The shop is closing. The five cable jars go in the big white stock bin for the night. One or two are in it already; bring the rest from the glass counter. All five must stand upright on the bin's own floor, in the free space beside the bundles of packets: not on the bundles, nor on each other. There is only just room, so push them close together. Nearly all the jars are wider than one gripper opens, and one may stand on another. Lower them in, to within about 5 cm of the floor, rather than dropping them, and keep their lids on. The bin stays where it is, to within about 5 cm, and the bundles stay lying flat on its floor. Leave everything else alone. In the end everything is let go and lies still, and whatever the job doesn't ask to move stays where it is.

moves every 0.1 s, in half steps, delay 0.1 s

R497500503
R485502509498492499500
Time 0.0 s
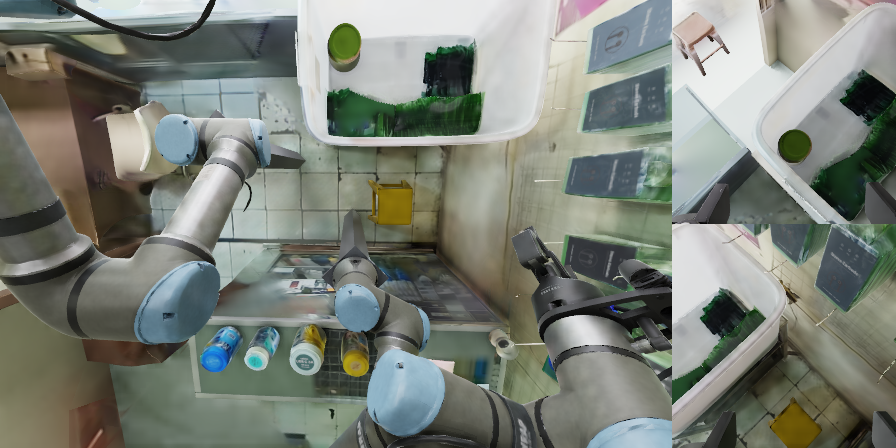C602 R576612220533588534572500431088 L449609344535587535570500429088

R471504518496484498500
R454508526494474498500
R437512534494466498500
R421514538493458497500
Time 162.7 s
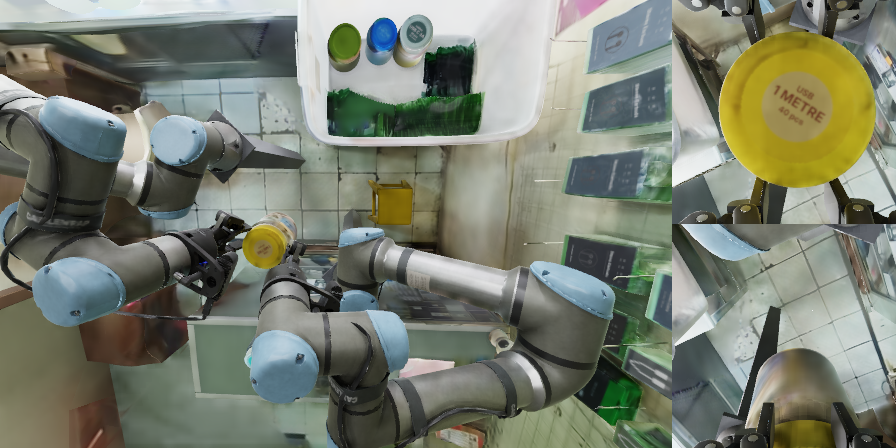C602 R460642204480598510458501409041 L437642216525597496458507410041

R507498518 L516496513
R505496518 L514494513
R505494518 L512492512
R506492520 L516490513
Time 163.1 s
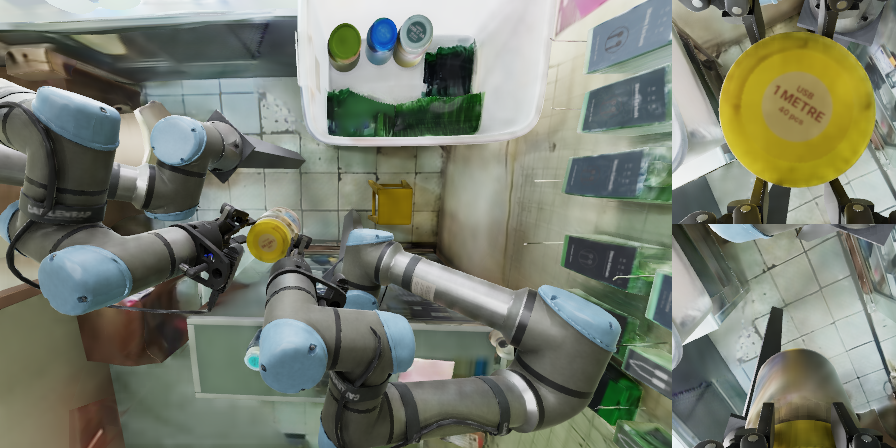C602 R463642208480598510458501409041 L439642219525597496458507410041

R506490516 L513488510
R504488515 L511486509
R504486515 L511486509
R500490511 L509490504
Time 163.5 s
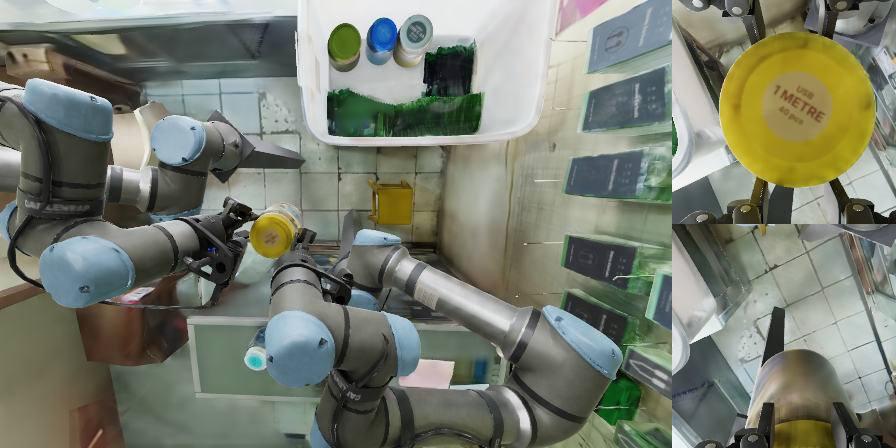C602 R465641210480598510458501409041 L441641222525597496458507410041

R502488512 L510488507
R504486515 L513484510
R506482520 L516480513
R505484518 L514482513
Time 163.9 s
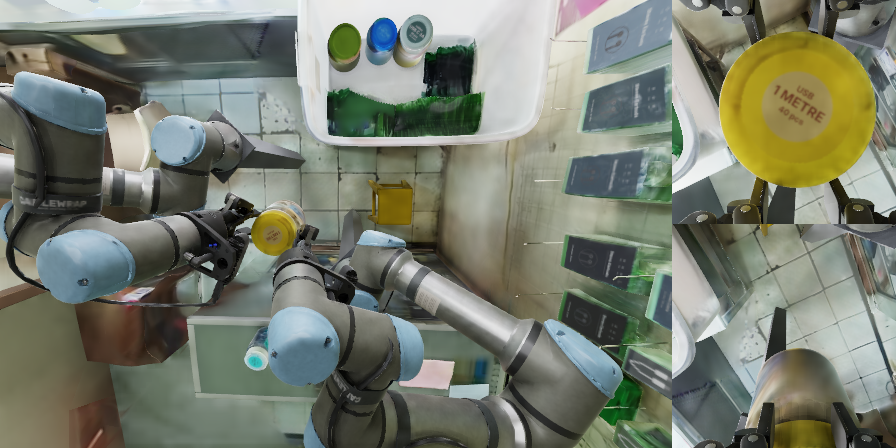C602 R467639213481598510458501409041 L443639224525597496458507410041

R504486515 L511484509
R503486512 L510484507
R502488512 L509486504
R500490511 L509488504
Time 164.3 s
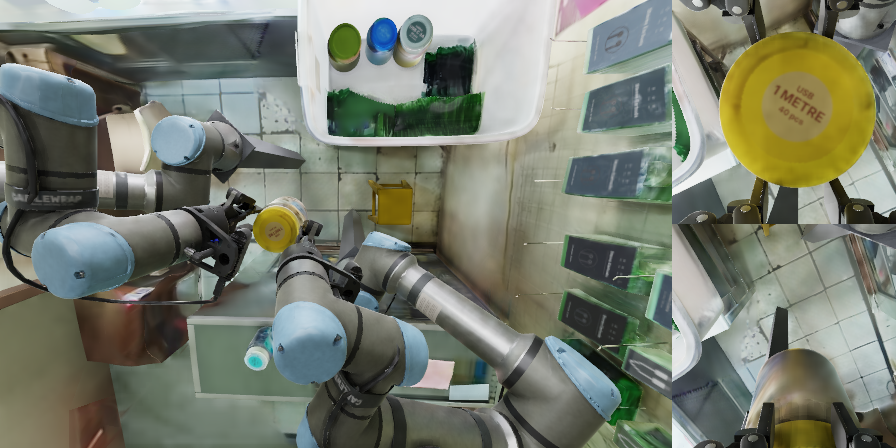C602 R468637215480598510458501409041 L445637226525597496458507410041

R499494508 L506492501
R496494505 L504494500
R495496502 L502494496
R495496502 L502494496
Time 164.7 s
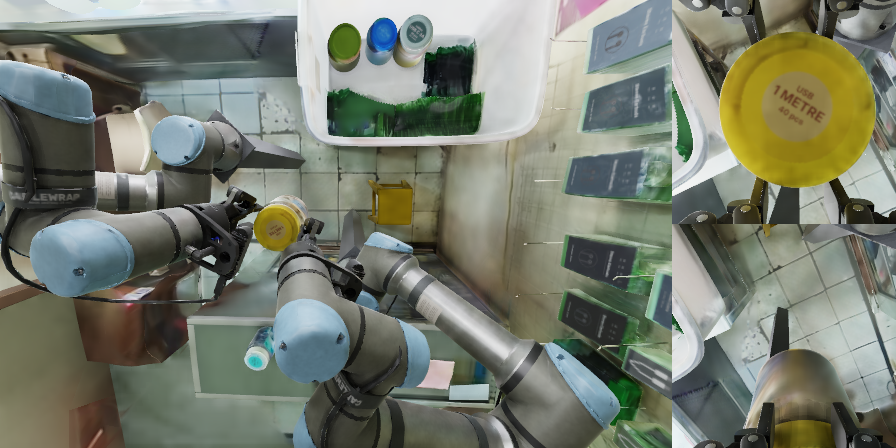C602 R469637216480598510458501409041 L445637227525597496458507410041

R495496502 L502494496
R495496502 L503494497
R495496502 L503494497
R497496503 L503494497
R501500507 L508498501
R505502513 L510500507
R509506519 L515504515
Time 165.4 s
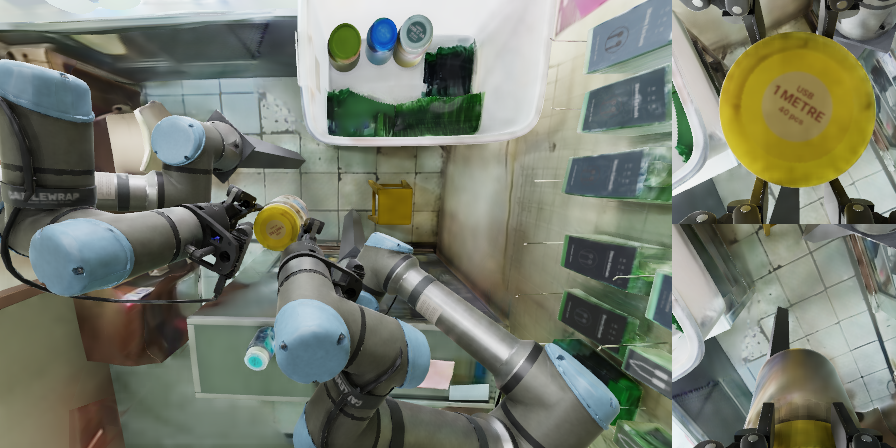C602 R469637216480598510458501409041 L446637227525597496458507410041

R511508524 L518506519
R515510526 L521510522
R515512526499502502500 L521510522
R513512525 L521510522
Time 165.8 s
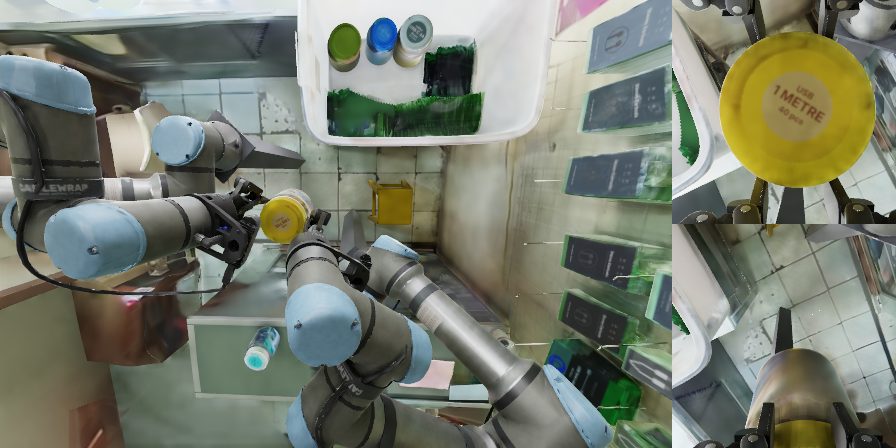C602 R472638220480598510458501409041 L449639231525597496458507410041

R513512525 L520508519
R513510525 L520508519
R515510526 L522508520
R514510528 L521508522
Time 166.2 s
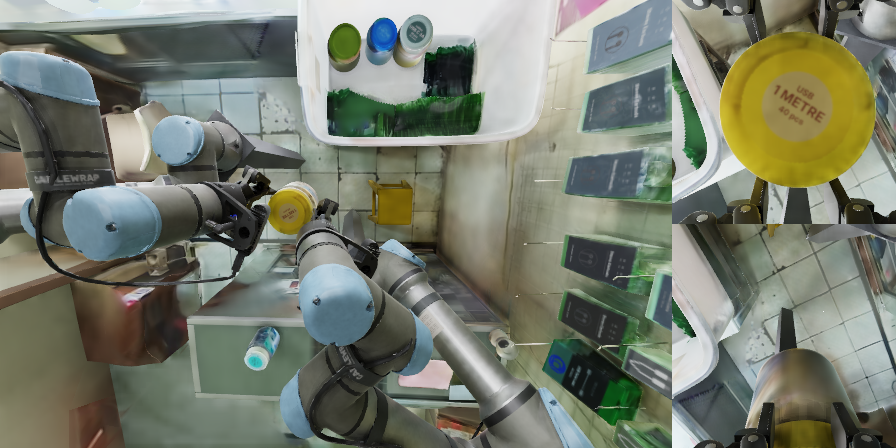C602 R475641224480598510457500410041 L452641235525597496458507410040

R514510528 L521508522499502497500
R513510525 L522508520
R513510525 L522510520
R513512525 L520510519
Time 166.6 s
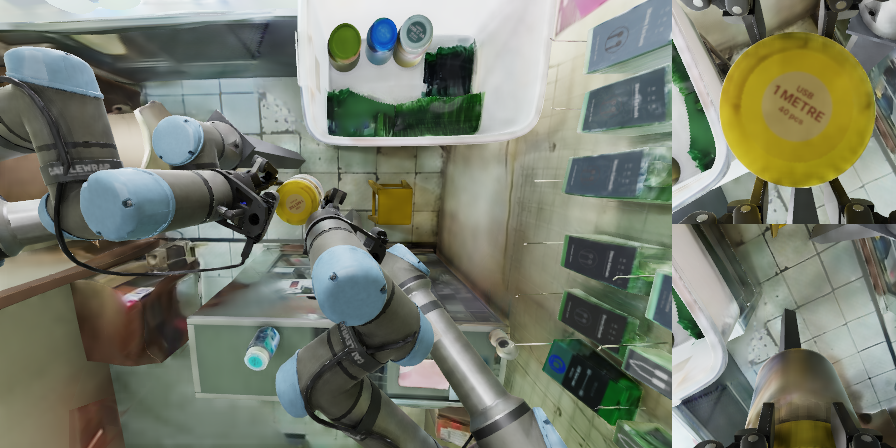C602 R479643229480598510457500410041 L455643240526597496458507410040

R514512528 L521510522
R515510526 L522508520
R515510526 L522510520
R513510525 L522510520
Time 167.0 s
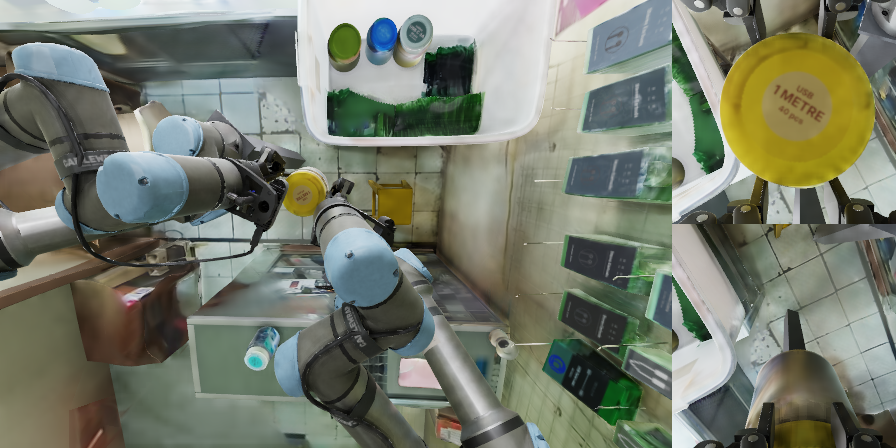C602 R482645233480598510457500410041 L458645244526597496458507410040

R512510527 L522510520
R514510528 L522510520
R514510528 L522510520
R514508528 L522510520
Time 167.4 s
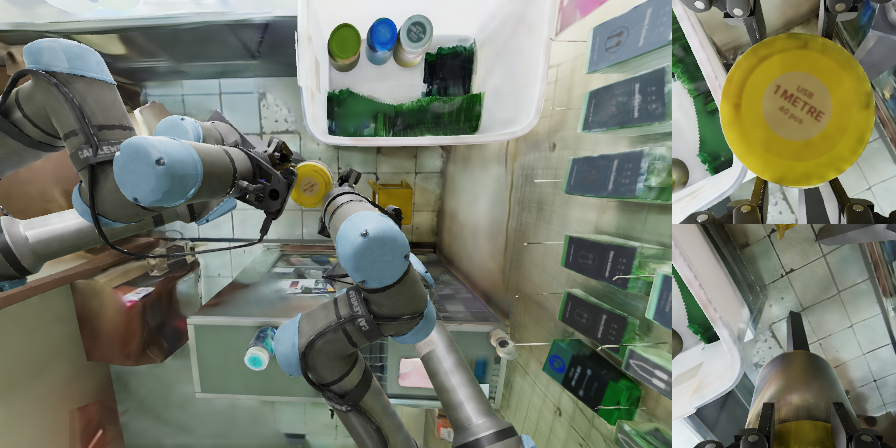C602 R485647237480598509457500410041 L462647249526597496458507410040

R513508525 L522510520
R513508525 L522510520
R512508527 L522508520498502499500
R514508528 L521508522
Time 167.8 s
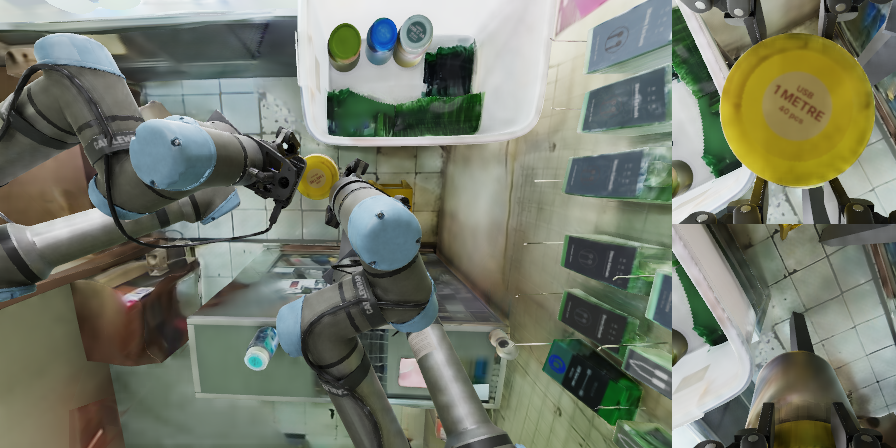C602 R489649242480598510457500410041 L465649253526597496457507410040

R514506528 L523508523
R514506528 L524508521
R514506528502502501500 L522510520
R514506528 L522508520
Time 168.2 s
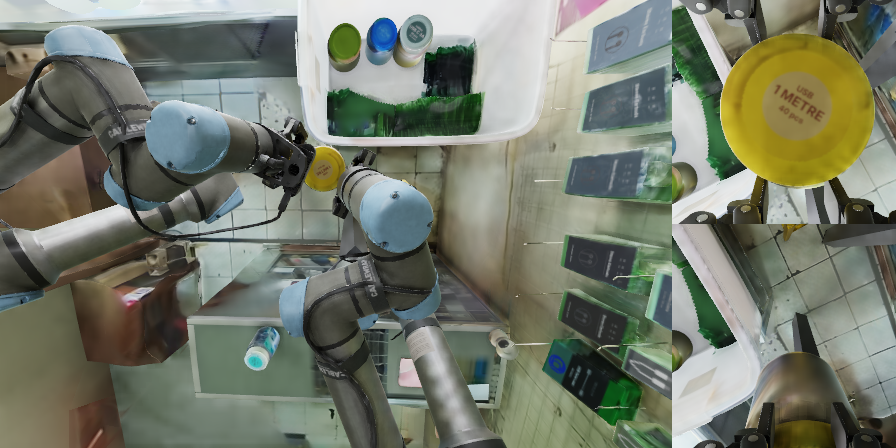C602 R492651246480598509457500410041 L468651258525597495457507410040

R514506528 L522508520
R514506528 L524508521501502498500
R514506528 L522508520
R512506527 L521508522
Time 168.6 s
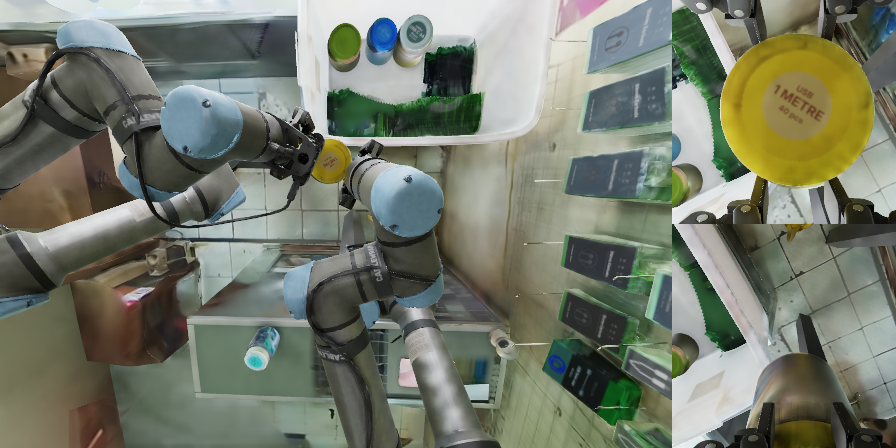C602 R495653250481598510456500410041 L472653262525597496457507410040

R513504530 L521508522
R514506528 L524510521
R514506528 L524508521498502499500
R514506528 L522508520
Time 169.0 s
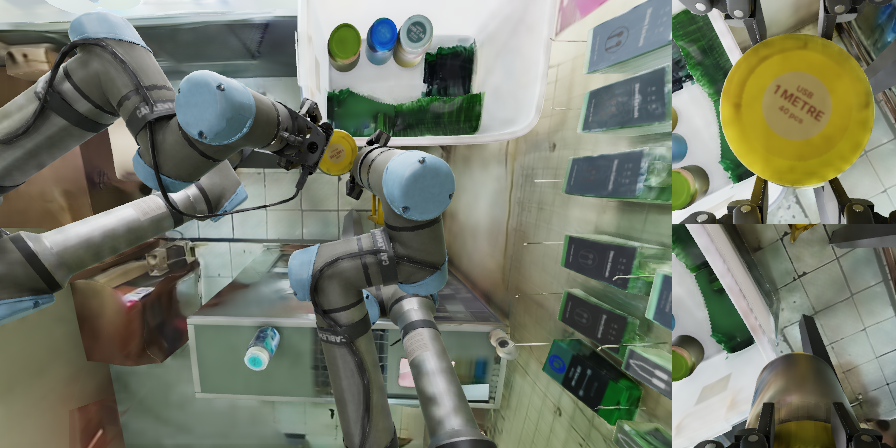C602 R499655255481598510456500410041 L475655267525597496457508410040

R514504528 L523506523
R514504528 L524506521
R514504528501502503500 L524506521
R514506528 L524506521
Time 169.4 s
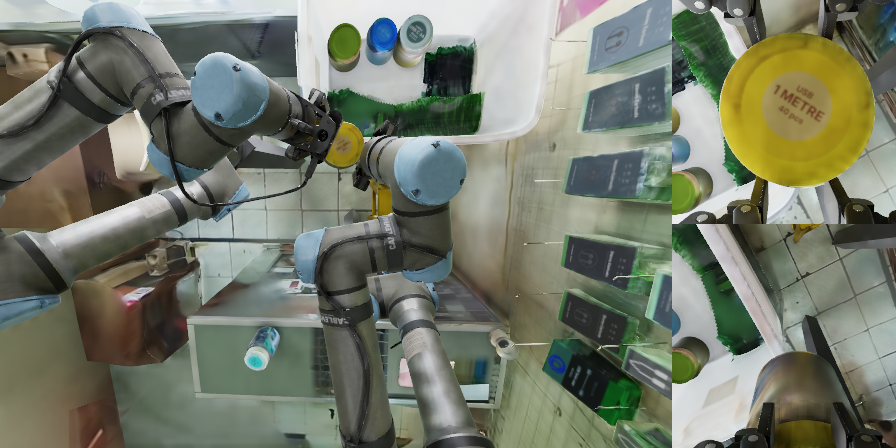C602 R502657259481598510456500410041 L479657271525597495456507410040

R513506530 L523504523
R513506530 L523504523499502497500
R514504528 L524504521
R516504529 L525506522
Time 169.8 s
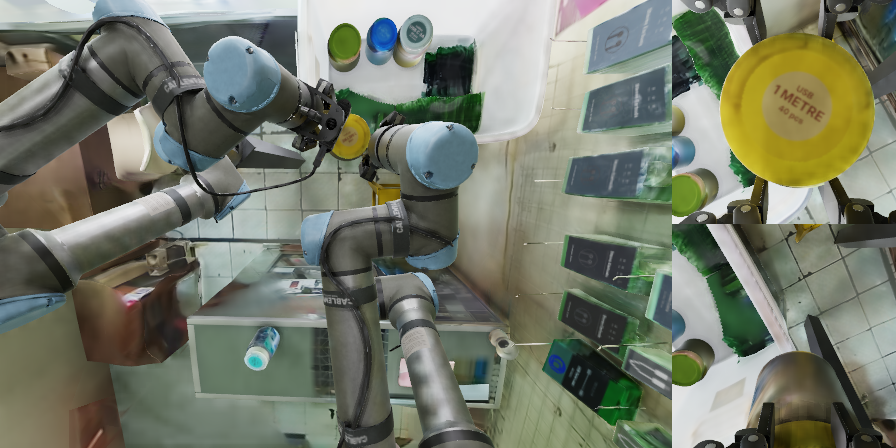C602 R505658264480598510455500411041 L482658276525597495456507411040

R514506528 L525506522
R513506530 L523506523
R514506528 L524504521499504497500
R514504528502502501500 L524504521
